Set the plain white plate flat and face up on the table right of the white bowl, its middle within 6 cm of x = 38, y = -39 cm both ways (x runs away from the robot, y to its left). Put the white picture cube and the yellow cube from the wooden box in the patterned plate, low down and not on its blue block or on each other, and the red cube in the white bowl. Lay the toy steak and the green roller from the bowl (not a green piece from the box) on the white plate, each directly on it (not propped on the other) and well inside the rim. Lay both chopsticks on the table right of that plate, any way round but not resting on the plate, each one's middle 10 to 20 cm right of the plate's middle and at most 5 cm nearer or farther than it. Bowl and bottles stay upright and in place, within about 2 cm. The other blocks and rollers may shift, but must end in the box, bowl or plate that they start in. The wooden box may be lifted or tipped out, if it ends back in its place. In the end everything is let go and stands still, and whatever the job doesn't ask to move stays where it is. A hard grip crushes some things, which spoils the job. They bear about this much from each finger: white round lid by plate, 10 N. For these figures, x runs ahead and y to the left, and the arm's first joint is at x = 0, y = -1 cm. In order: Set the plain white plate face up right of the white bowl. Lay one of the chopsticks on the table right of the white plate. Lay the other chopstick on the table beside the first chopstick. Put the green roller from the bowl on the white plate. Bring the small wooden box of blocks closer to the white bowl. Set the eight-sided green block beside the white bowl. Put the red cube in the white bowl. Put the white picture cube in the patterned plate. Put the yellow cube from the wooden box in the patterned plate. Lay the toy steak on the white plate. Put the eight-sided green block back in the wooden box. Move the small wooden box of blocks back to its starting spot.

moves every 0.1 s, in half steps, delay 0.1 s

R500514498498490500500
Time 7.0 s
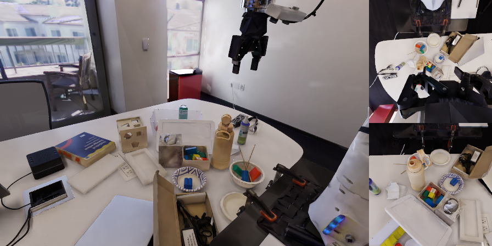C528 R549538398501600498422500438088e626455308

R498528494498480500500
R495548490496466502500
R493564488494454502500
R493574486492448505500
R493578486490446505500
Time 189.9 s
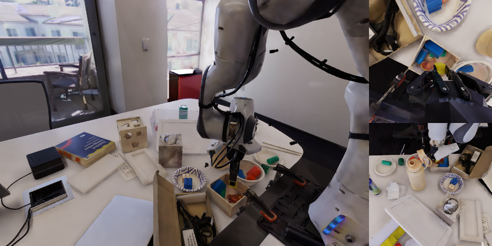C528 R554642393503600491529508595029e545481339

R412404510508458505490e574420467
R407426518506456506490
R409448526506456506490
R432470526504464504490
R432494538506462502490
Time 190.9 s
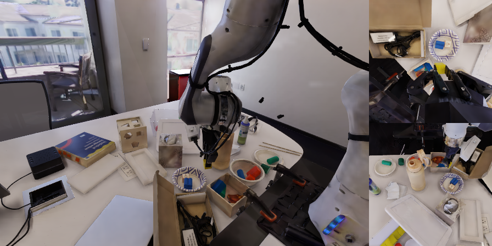C528 R526630401496600499480501598029e551474336

R463572546502474502490
R470560538500480502490e461556545
R474554530500484502490e467548542
R478550525500486502490
R479546523500488502490
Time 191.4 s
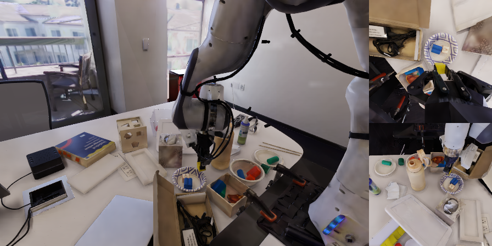C528 R523637405495600499471500596029e546480342

R481544521500490502490
R483542519498490502490
R483542517498490502490
R485540517498492502490
R485540517498492502490
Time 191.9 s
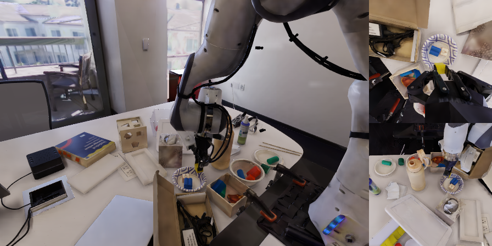C528 R521640407493600498467499594029e544483345

R489534515500494500490
R491530511
R493526508
R492524506
R493524508
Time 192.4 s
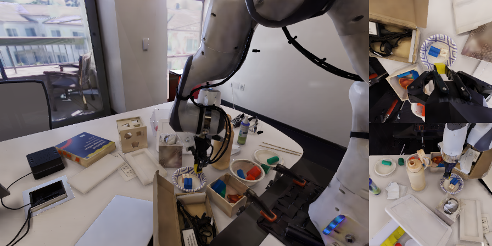C528 R521642408493600498466499594029e543485346

R493524508
R495522508
R496516506
R498510504
hold
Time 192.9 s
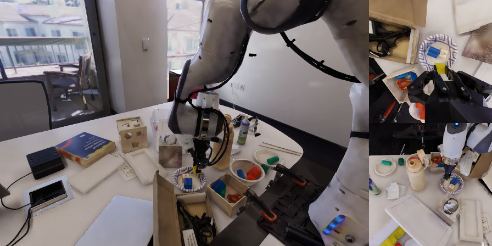C528 R520645409494600498465499594029e542487347

hold
R500494498
R500494498
R500494498
R500494498
R500494498
R500494498
R500494498
R502494498
R502496498
R504496498
R504498498
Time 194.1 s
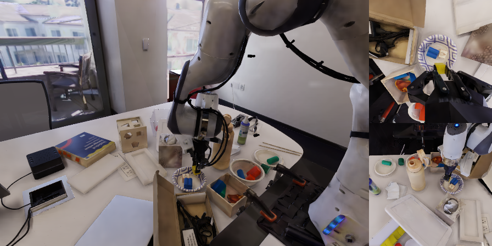C528 R519645409493600498465499594029e542488347

R506498498
R506498498
R506500498
R504500498
R502500500
hold
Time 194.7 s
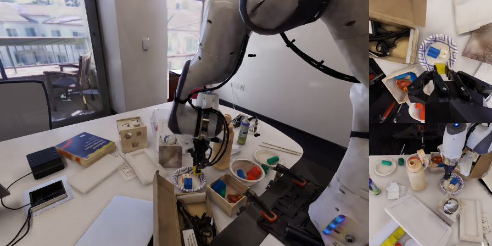C528 R520645408493600498465500594029e542488347

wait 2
R488520503
R480536503
R478538503
R480552505
R487558509
R491560511
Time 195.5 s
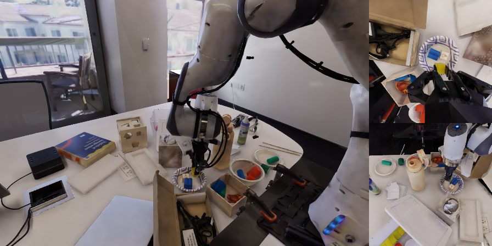C528 R518647407493600497465500594029e541489348

R491554513
R491550513
R489546511
R489544509
R489542509
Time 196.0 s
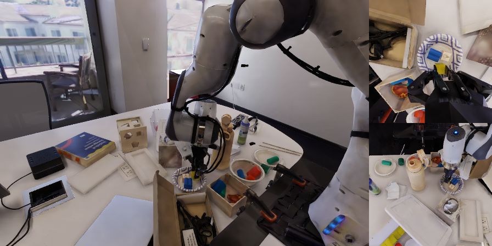C528 R518653408493600497465500594029e539494350

R491536509
R491530509
R491526509
R490522507
R494522504
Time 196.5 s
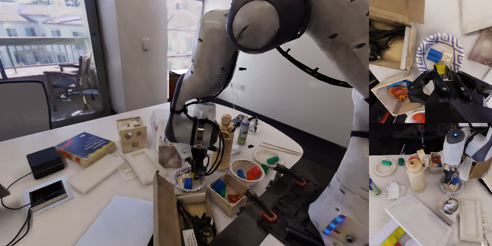C528 R518654408493600497465500594029e538495350

R498522500
R500520500
R500518502
R498514502
R496514504
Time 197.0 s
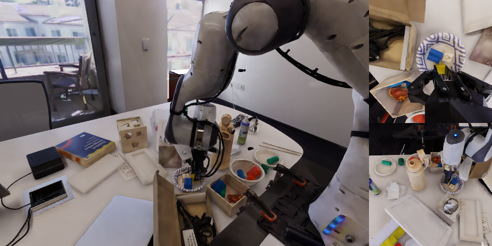C528 R519655408493600498465500594029e538496351

R496512504
R496512502
R496512502
R496510502
R498506502
hold
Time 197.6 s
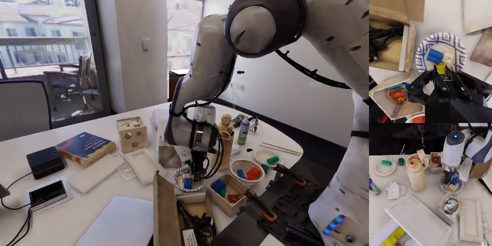C528 R518657408494600498465500594029e537497351

hold
hold
hold
R500498500498500502514
R500498500498500502507
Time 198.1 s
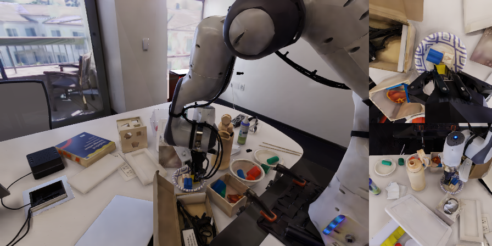C528 R518657408493600498465499594032e537498351

R500498500500500500507
hold
R498498496
R500498496
R500498496
R500496498
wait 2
R504474496
R508450494
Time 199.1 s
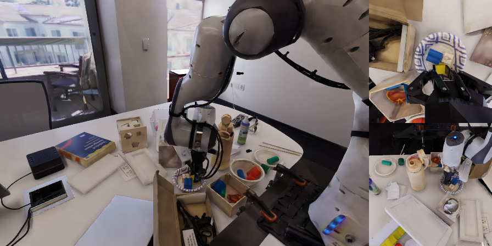C528 R518657408493600498464499593035e538496350

R511424491
R517406487498502498500
R534386470492508497500
R549372453484514495500
R570368433480520493540
